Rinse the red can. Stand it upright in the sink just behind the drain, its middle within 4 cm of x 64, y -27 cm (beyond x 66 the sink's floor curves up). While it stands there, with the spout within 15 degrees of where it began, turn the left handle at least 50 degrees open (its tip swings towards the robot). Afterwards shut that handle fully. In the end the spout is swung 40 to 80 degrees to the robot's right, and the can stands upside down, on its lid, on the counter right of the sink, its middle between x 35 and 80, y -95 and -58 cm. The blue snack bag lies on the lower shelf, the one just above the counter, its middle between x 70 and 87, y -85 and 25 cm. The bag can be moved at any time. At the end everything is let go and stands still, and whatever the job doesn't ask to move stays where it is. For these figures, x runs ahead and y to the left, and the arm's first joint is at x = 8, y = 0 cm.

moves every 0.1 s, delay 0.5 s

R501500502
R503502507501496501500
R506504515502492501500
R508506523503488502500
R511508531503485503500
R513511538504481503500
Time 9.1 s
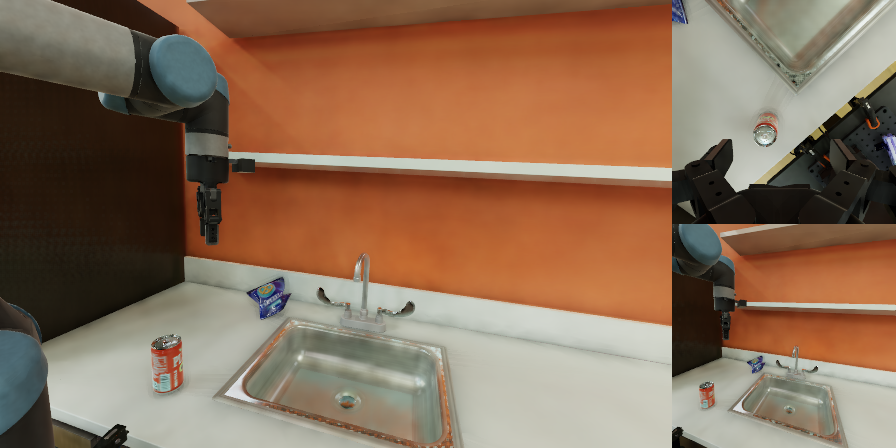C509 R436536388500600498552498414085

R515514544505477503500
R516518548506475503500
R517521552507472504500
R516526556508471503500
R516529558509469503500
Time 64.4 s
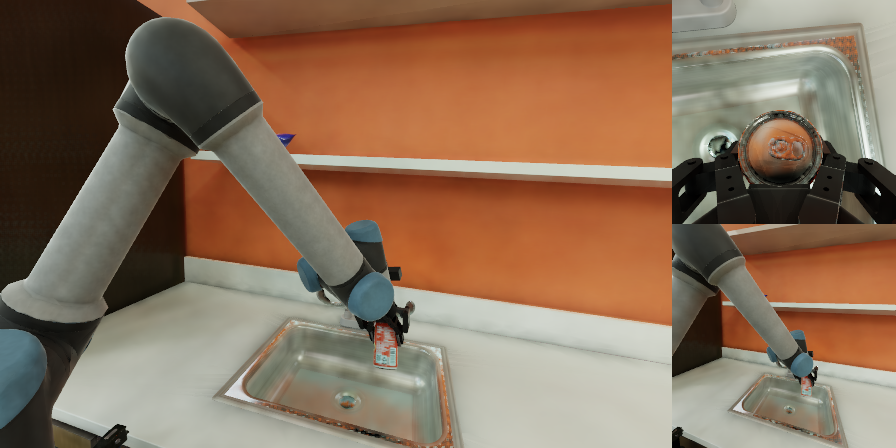C509 R535598412528595513589480459054

R501498499
hold
hold
hold
R507501497498500500490
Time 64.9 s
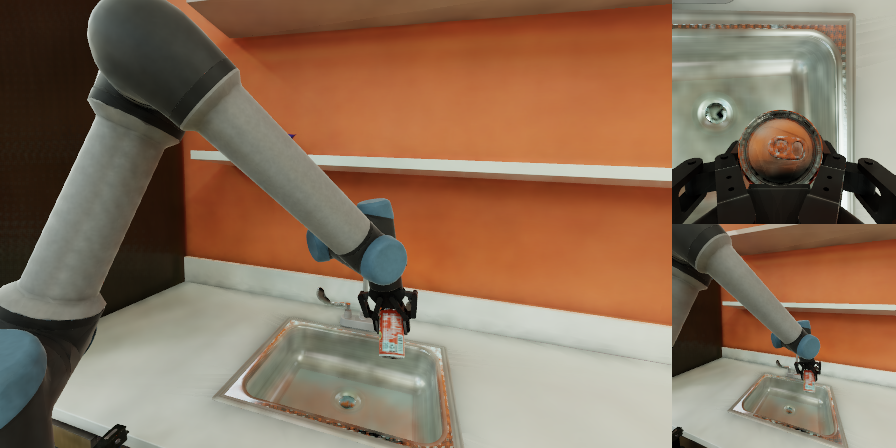C509 R535588406523597504593480468054

R521507487492497500490
R542515474483493499490
R560523459475489500490
R571528448469487502490
R576530439464485505490
R576529435462483508490
R571526435462483511490
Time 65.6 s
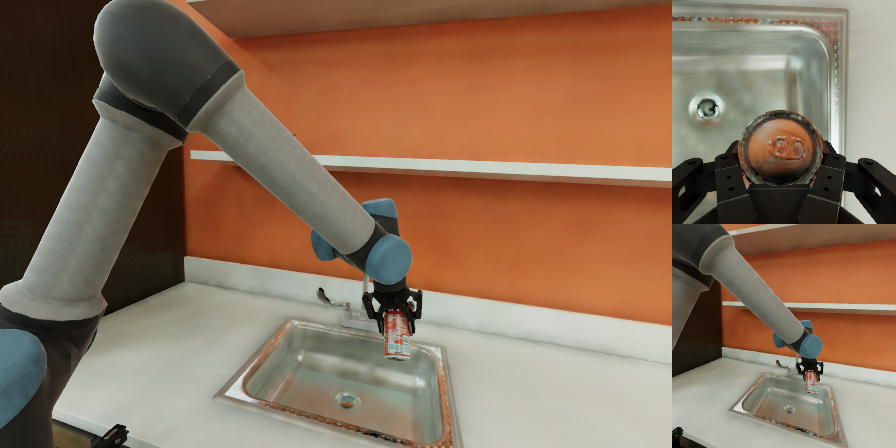C509 R540589403523597499593478472054

R562523440465484513490
R551519448469487513490
R538515460476490511490
R523510475485494508490
R510507489494497504490
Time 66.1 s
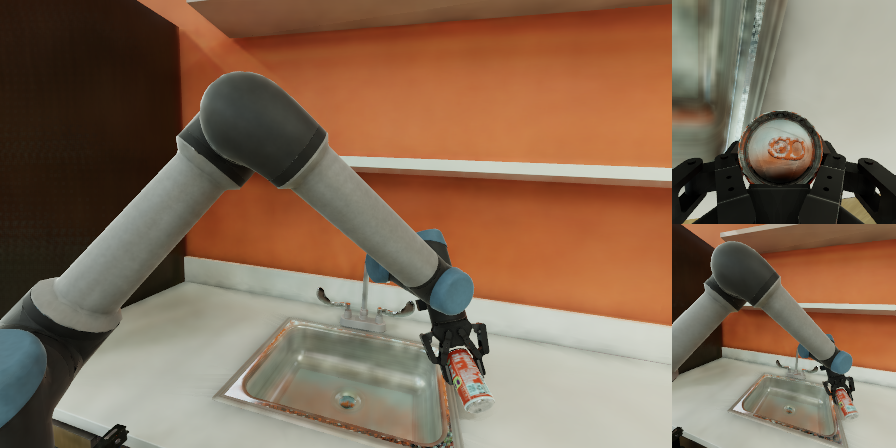C509 R572600379524587456597477506054

R502504497
R500504499
R499503499
R500503500
R499503500
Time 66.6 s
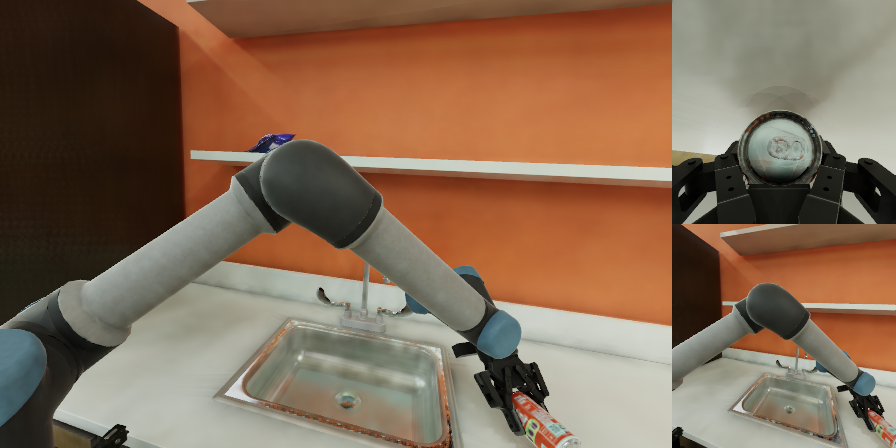C509 R592606360521567429596500528054

hold
hold
hold
hold
R500503500
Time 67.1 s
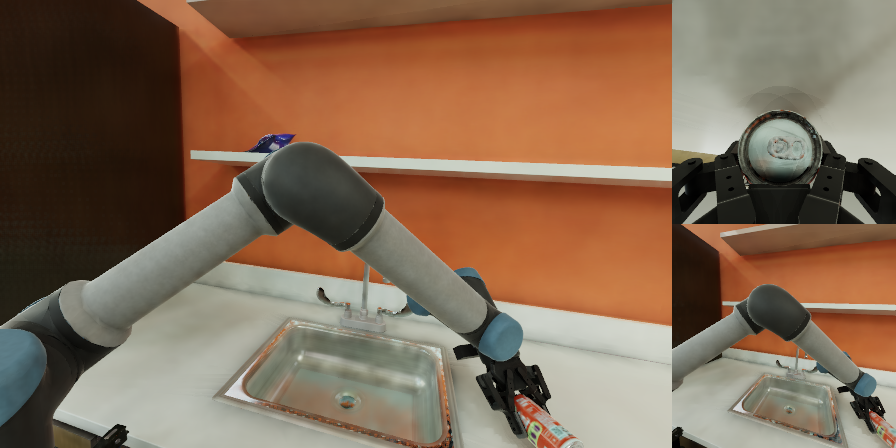C509 R592607360521567429596500528054

R501506499
R501508499
R500508499
R500505499500500500523
R500503499500500500523
R500501500499500500523
R500501500499500500518
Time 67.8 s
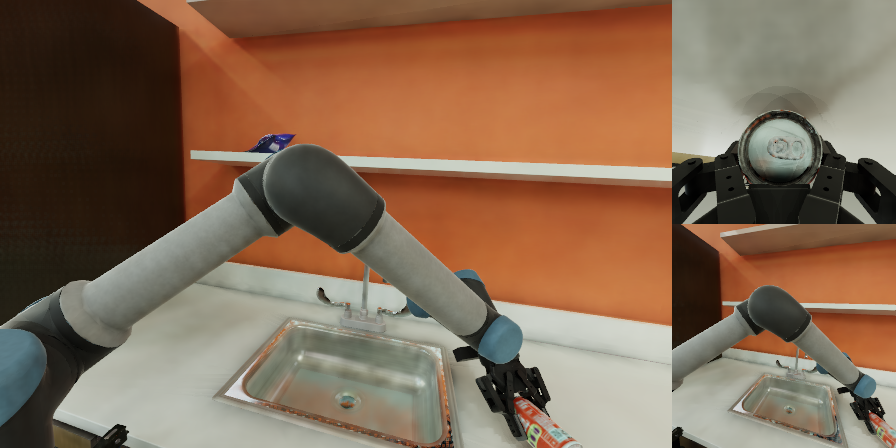C509 R592608360521567429596500528054

R500501500500500500506
hold
hold
hold
hold
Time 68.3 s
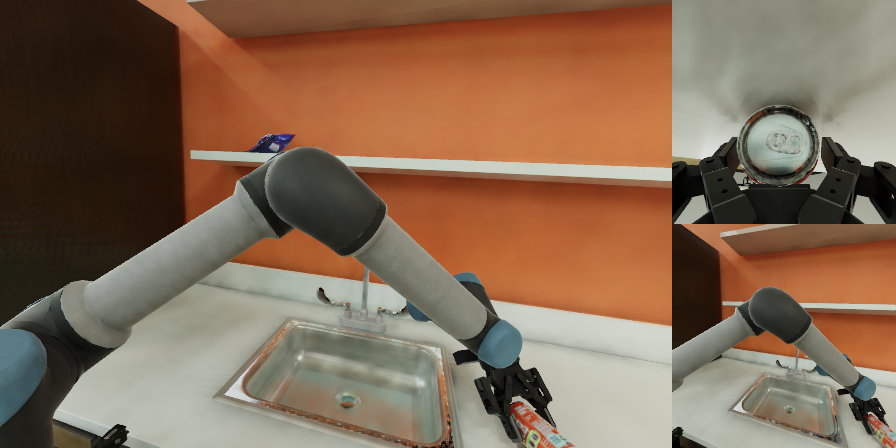C509 R592609360521567429596500528073

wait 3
R500500499506500502500
R500500499512500504500
R501499498518500505500
R501498498520500506500
R501498497521500506500
R501498498521500506500
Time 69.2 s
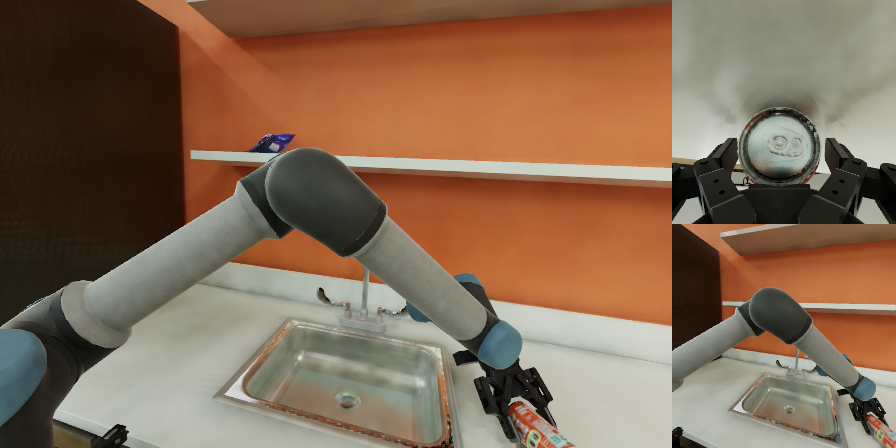C509 R592610360521568429596500528076

R501498498521500505500
R501498498521500505500
R501498497521500506500
R501498498521500506500
R501498498521500506500
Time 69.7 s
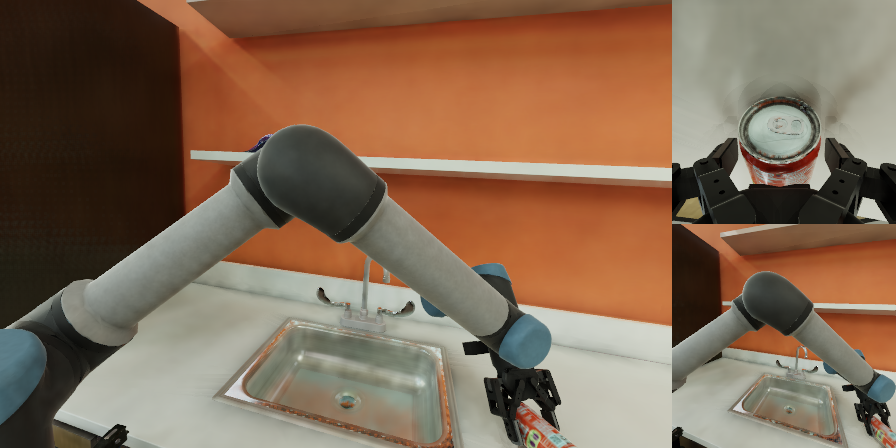C509 R592610359513588454596501528076

R501498498521500505500
R500498498514500503500
R500498499512500503500
R500498499512500504500
R501498498514500504500
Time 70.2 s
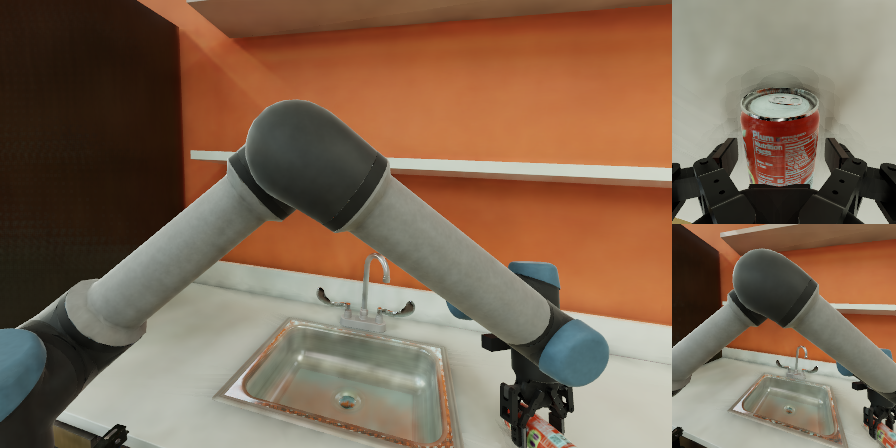C509 R592610358504599485596501528076

R501500498514500503500
R501501499513500503500
R500501499514500504500
R500502499514500505500
R500502498515500505500
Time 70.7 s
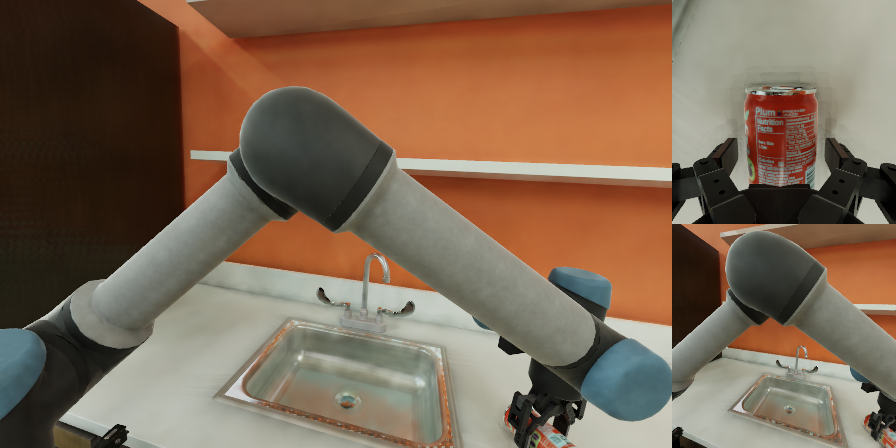C509 R592610357497600508596501528076

R501502498514500504500
R501502498514500504500
R501503498514500504500
R500502499510500503500
R500502499505500501500
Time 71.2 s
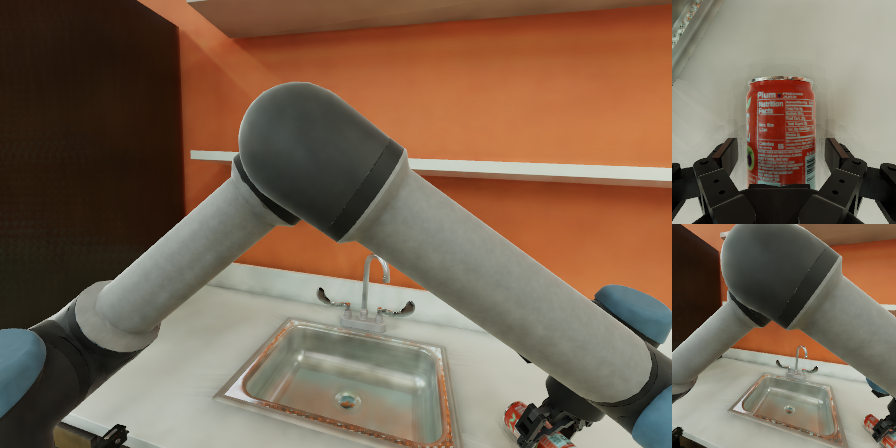C509 R593610357491595529596500528076

hold
hold
hold
hold
hold
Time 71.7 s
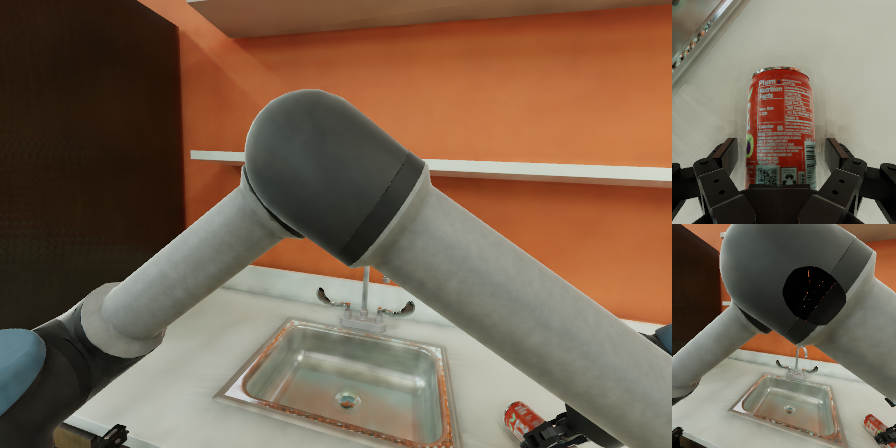C509 R593610357487588545596500528076

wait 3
R500500500500500500460
R500500500500500500460
R500500500500500500460
R500500500500500500460
R500500500500500500460
R500500500500500500460
R500500500500500500460
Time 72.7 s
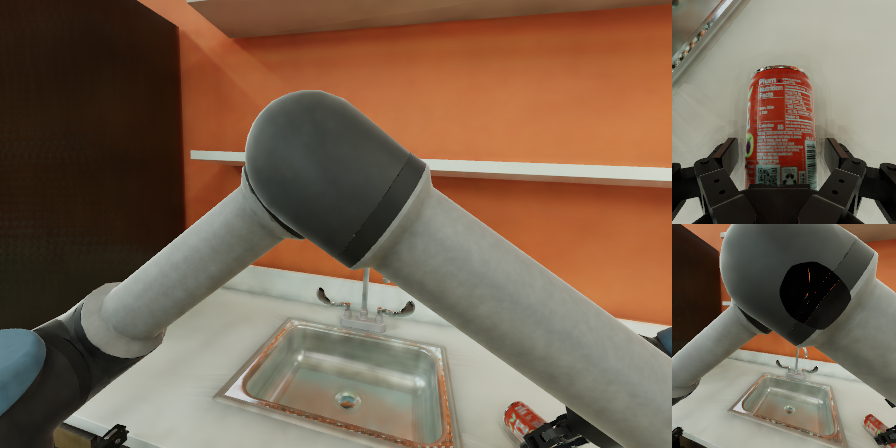C509 R593610356487588545596500528069

hold
hold
hold
hold
R500496500495500499490
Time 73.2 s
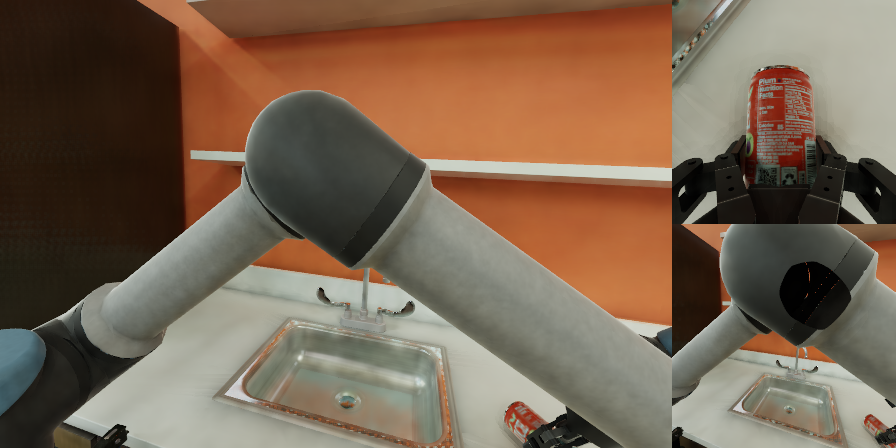C509 R593610356487588545596500528054

R500492499490500497490
R500487499484500496490
R501484499482500495490
R501483500480500494490
R501484499479500493490
R501486499479500493490
R501486499479500493490
R501486499479500493490
R501486499479500493490
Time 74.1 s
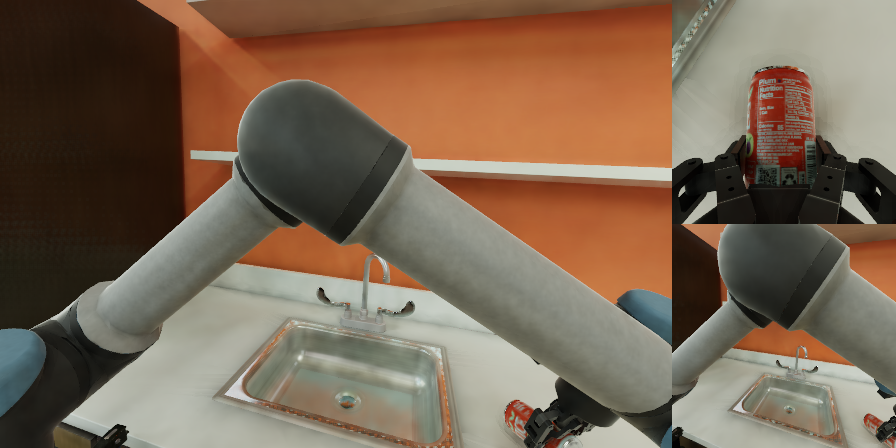C509 R593607356491596528596501528054

R502487499479500493490
R501487500479500494490
R501488500478500494490
R501490500479500494490
R501493499479500493490
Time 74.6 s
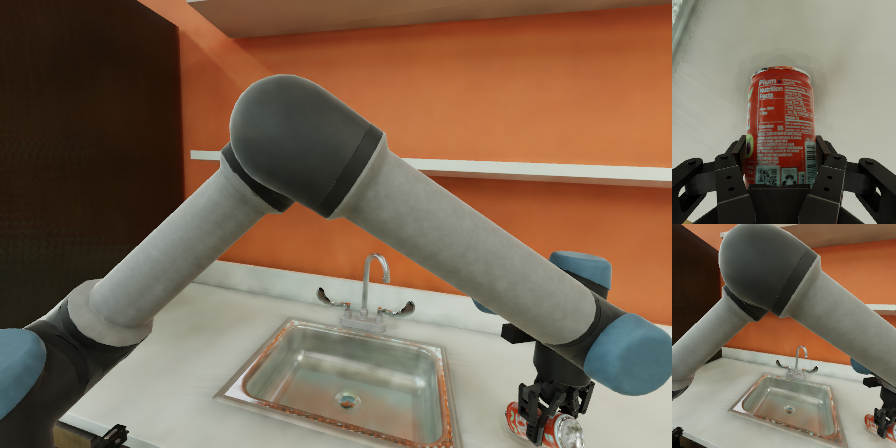C509 R593603355502600491596501528054

R501493499479500493490
R501494500479500493490
R501495500479500494490
R501496500479500494490
R501496500478500493490
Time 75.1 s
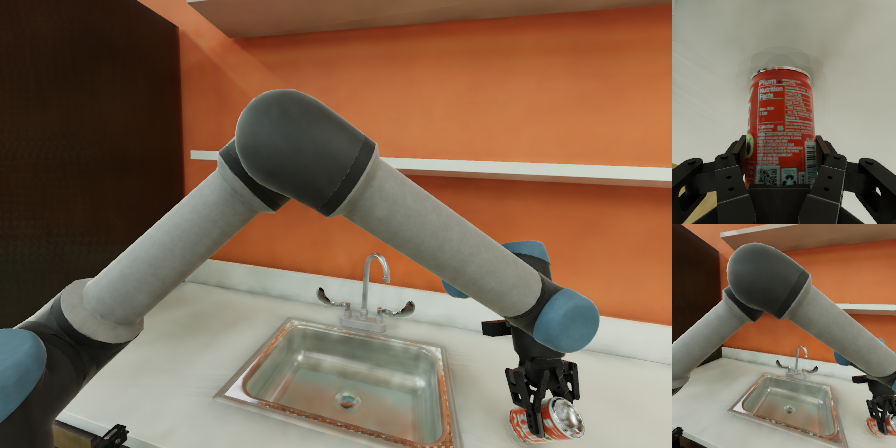C509 R593599354511591459596501528054

R501496500479499493490
R501496500479500493490
R501496500481500494490
R502496501483500495490
R501497501490500497490
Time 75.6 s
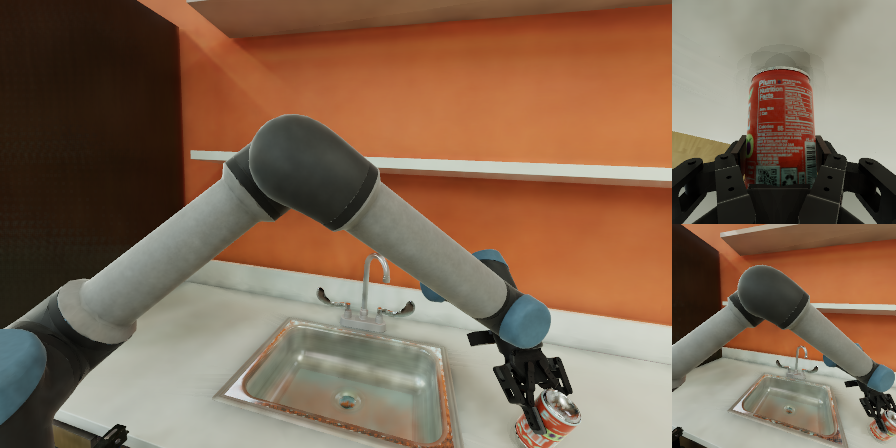C509 R593598353519571432596501528054

R501498502496500498490
R500498501
R501498502
R500498501
R500498501
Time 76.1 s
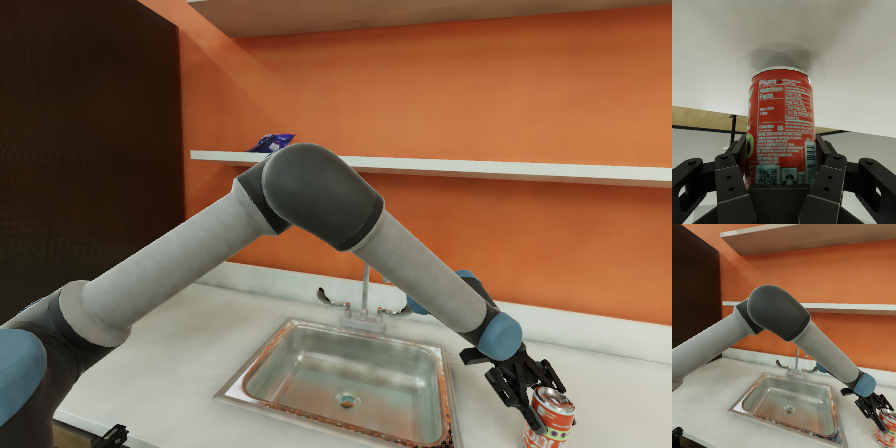C509 R594597353524547415596501528054

hold
R501498501
R501498501
R501498500
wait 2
R500501500
R500504500
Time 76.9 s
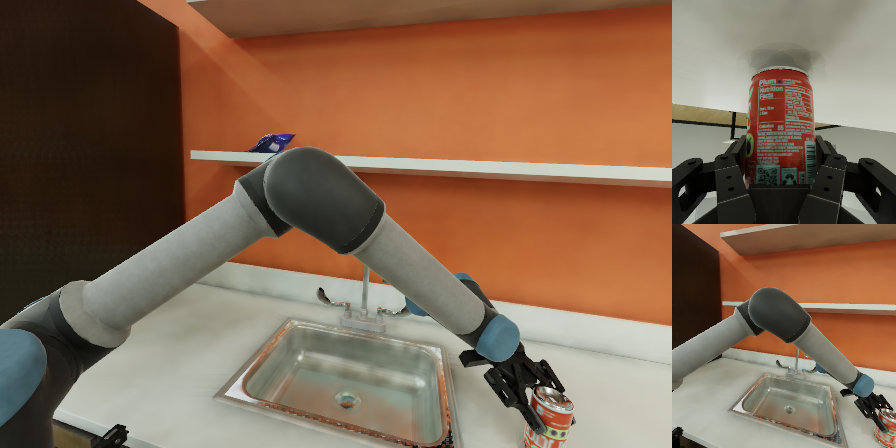C509 R594597353525547415596500528054

R500506500
R500508500
R500506500500500501531
R499505500500500501531
R499503500500500501531
R499503500500500500525
R500503500500500500513
R500503500
R500502500
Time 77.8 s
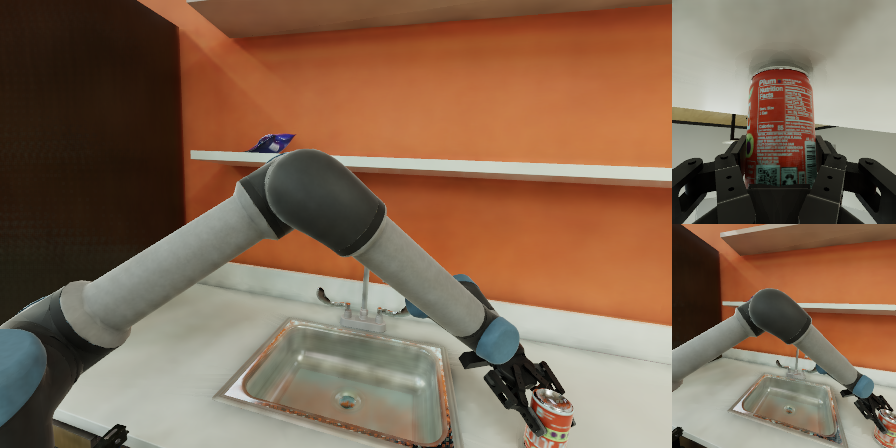C509 R594598353525547415596500528060

hold
hold
hold
hold
hold
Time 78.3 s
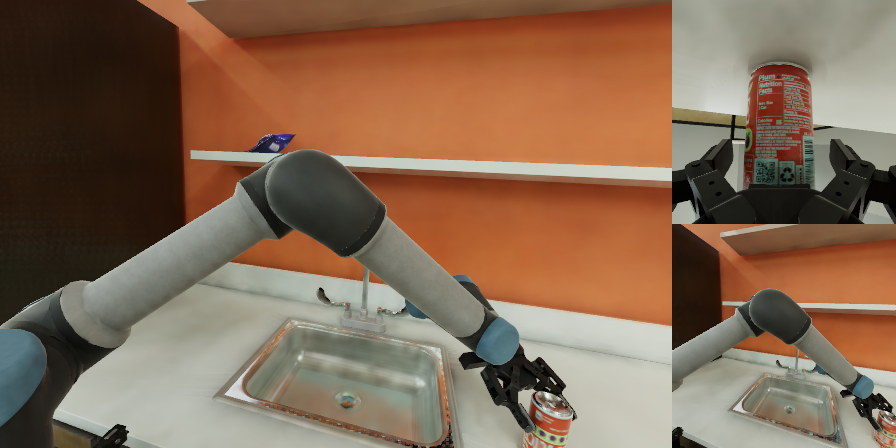C509 R594598353525547415596500528085

hold
R499498503
R498495506
R497491509
R498487510
R498485510
R498484510
R498483509
R499482509
R499482509
R498482509
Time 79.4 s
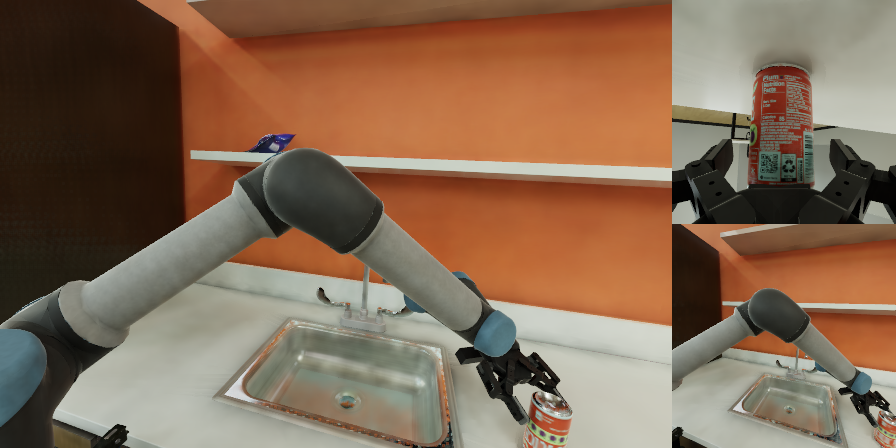C509 R593597356524547415596501528085

R498482509
R498482509
R499482509
R498482509
R498481509
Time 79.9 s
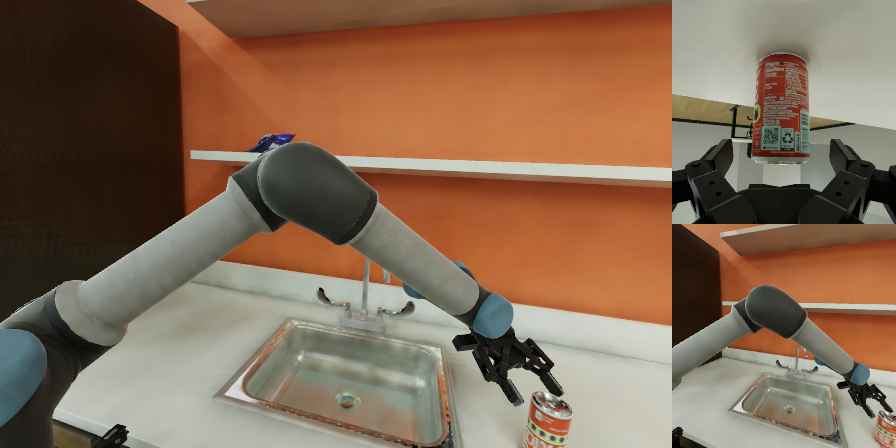C509 R592591360524547415596501528085

R498481509
R499482508
R499482508
R498483508
R498484507
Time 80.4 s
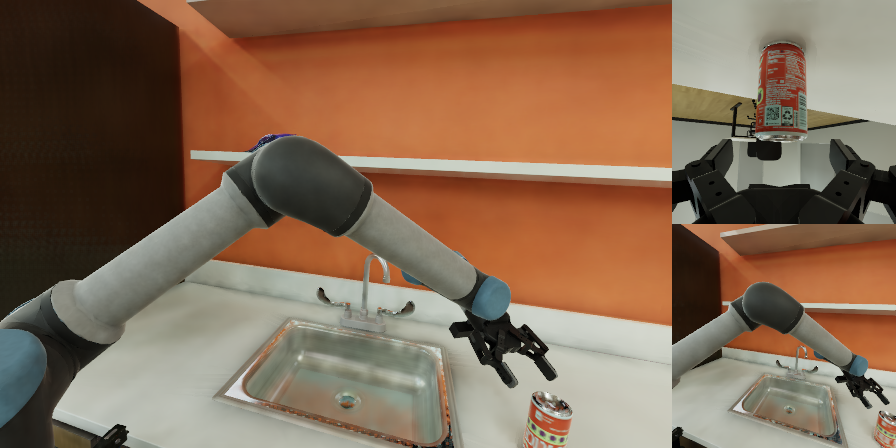C509 R591585364524547415596501528085

R499489504
R500493502
R500495501
R500495501
R500496501
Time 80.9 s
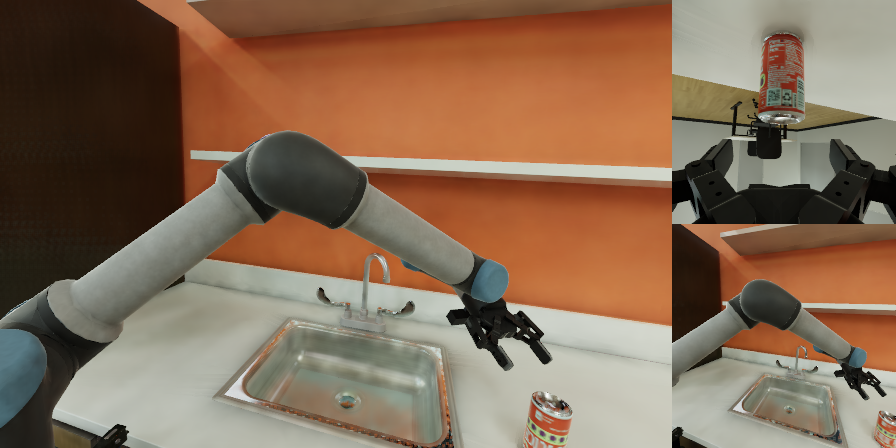C509 R590580367524547415596501528085

R500498500
hold
hold
hold
hold
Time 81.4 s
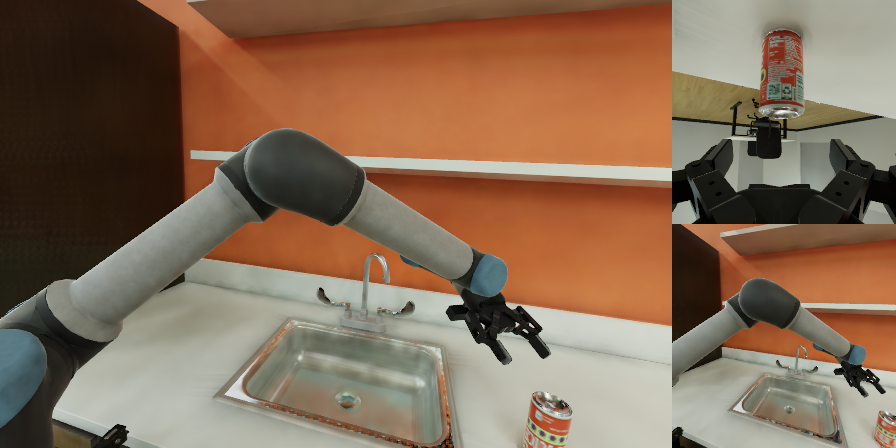C509 R590578367525547415596500528085

hold
hold
hold
hold
hold
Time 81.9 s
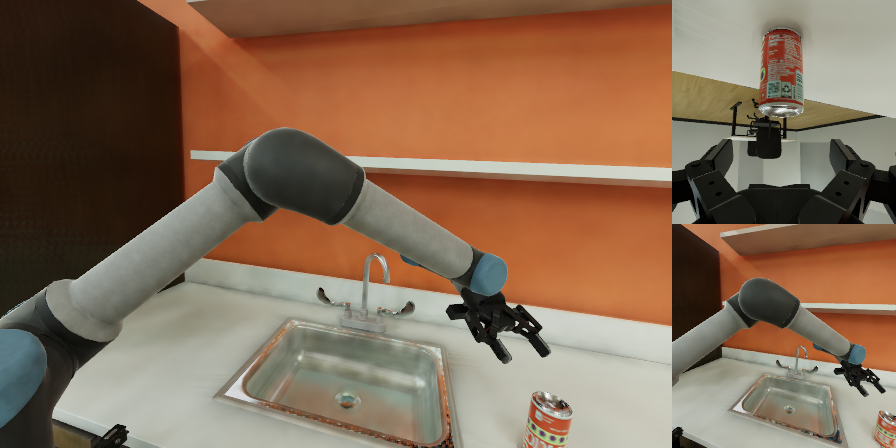C509 R590577367525547415596500528085

hold
hold
hold
hold
hold
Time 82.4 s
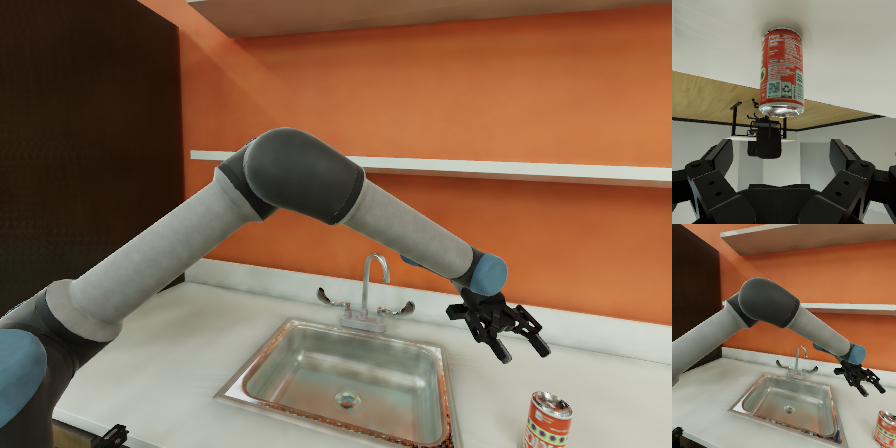C509 R590578367525547415596500528085

done
